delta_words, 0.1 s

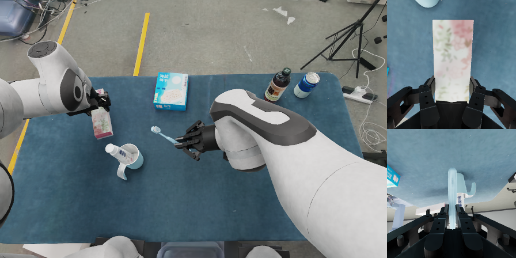R -50 660 223, -80 59 8, -14 -7 -99, 11. L -374 736 378, 0 100 -1, -96 0 -30, 54. Camera 866, -1 93 38, 100 1 0

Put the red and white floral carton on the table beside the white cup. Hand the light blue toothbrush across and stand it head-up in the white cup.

R left 44 up 2 away 1 tipaway 4 ccw 7 tipleft 5 close 11 L left 22 down 14 near 58 tipaway 0
